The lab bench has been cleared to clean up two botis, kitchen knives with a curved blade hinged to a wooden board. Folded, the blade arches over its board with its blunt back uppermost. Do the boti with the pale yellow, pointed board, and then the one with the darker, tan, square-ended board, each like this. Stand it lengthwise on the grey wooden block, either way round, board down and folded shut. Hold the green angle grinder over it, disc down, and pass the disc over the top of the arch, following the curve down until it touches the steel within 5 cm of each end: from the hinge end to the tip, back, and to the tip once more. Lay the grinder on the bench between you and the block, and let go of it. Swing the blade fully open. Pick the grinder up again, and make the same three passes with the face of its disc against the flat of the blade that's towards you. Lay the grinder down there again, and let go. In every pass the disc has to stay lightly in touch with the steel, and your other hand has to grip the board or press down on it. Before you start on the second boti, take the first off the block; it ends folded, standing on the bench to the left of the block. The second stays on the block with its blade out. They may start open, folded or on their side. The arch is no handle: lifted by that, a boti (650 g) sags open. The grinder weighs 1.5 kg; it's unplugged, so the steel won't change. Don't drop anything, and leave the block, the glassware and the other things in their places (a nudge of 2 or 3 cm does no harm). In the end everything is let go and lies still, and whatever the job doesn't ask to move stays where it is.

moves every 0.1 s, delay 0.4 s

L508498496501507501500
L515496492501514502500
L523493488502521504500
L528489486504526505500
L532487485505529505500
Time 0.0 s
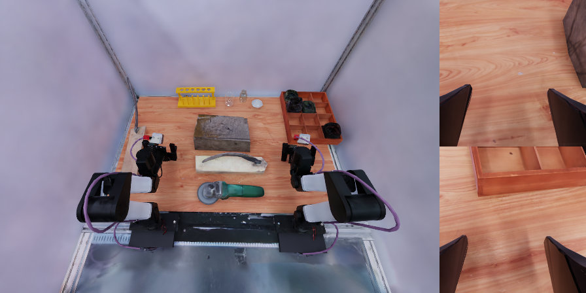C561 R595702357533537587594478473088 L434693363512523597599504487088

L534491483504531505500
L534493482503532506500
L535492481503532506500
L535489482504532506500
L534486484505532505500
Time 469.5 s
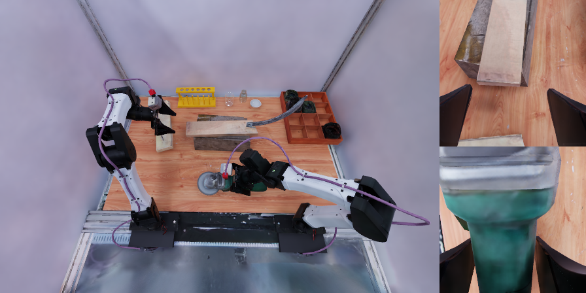C561 R516696312436576509507495600063 L449663374594531510508508401087

R491505487495495502490
R492505488495495502490
R493503489495495503490
R495500492496496503490
R495498495498497503490
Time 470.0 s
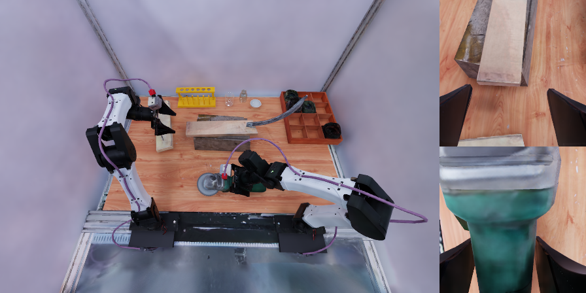C561 R515698312436577508507496600063 L449663374594532510508508401087

R496496498499498503490
R497497500
R497497501
R498497502
R498498502
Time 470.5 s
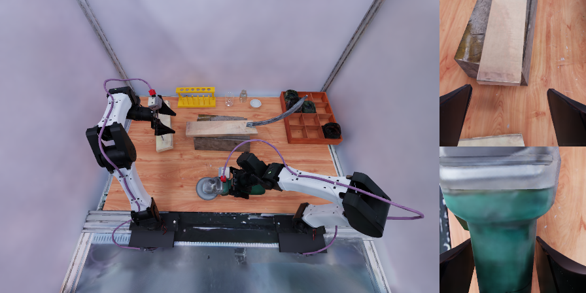C561 R514700309436577502504500600063 L449663374594532510508508401087

R498498503
R499503503
R499509502501500500490
R499514502
R500519500500500498490
R501515501
R500514501
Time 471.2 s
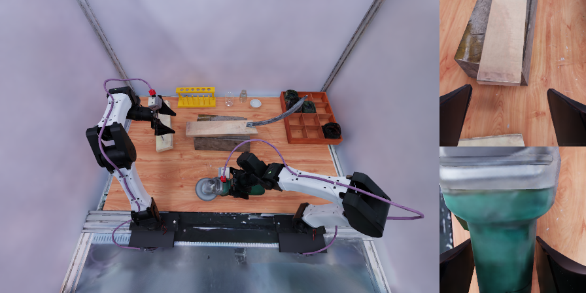C561 R514699308435576501503501600063 L449663374594532510508508401087

R499511502
R498511503
R499509502
R500510501
R501510501501500498490
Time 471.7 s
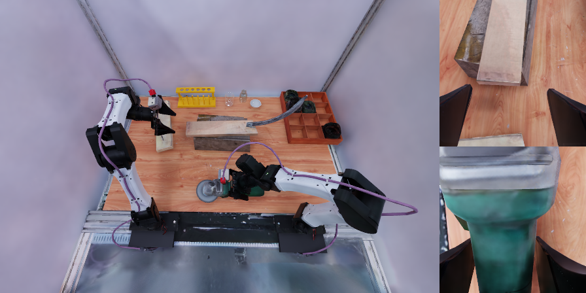C561 R514704308436577500503502600063 L449663374594532510508508401087

R501511501
R501512501
R502510500
R502508500
R503506500
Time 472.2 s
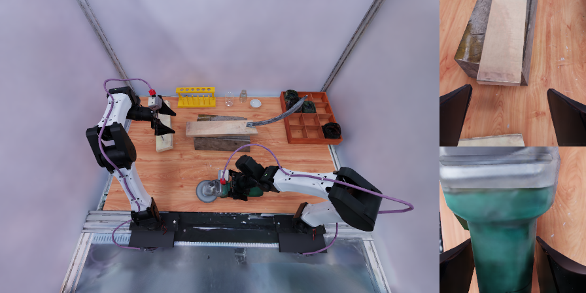C561 R513707308436577501503501600063 L449663374594532510508508401087

R503505500
R502505500
R503505500
R503505500
R503504500
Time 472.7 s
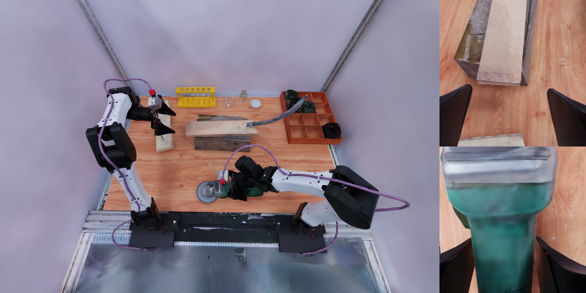C561 R513708308436577500502502600063 L449663374594532510508508401087

R503504500
R503504500
R505505499500501497526
R506505498500501496526
R506505498499501496525
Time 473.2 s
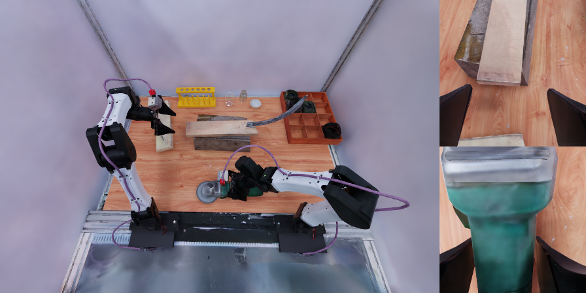C561 R513709308435576501502501600063 L449663374594532510508508401087

R520516492495502489500
R530526489492503484500
R531527489492504484500
R531512489492504483500
R531496489492504483500
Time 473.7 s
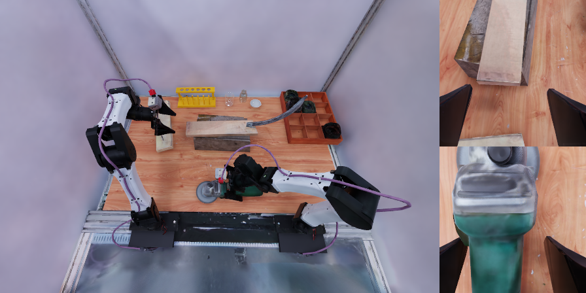C561 R506703311427568504500494600088 L449663374594532510508508401087

R530474489492504484500
R530458489493504484500
R531455488492504484500
R537465484490503480500
R543486479487503476500
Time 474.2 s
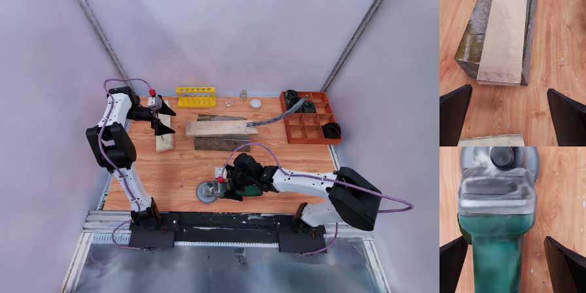C561 R506700311427568503500495600088 L449663374594532510508508401087

R544499478486503475500
R544509478486503475500
R542513480487503477500
R539520481488503478500
R537526483489503479500
